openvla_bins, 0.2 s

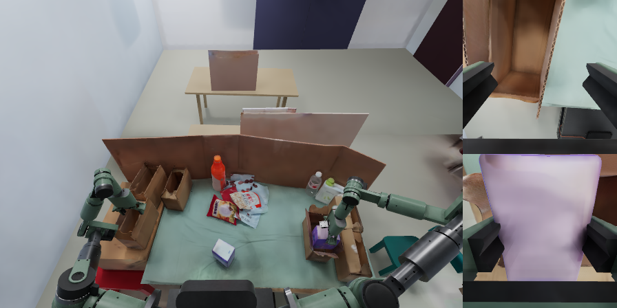R 461 389 1033, 6 67 74, 12 -74 66, 59. L -485 294 1060, 1 66 76, 100 -4 2, 75. Camera 1254, -1 -67 -75

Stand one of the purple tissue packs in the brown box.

132 133 134 130 120 134 62 128 128 128 128 128 128 255
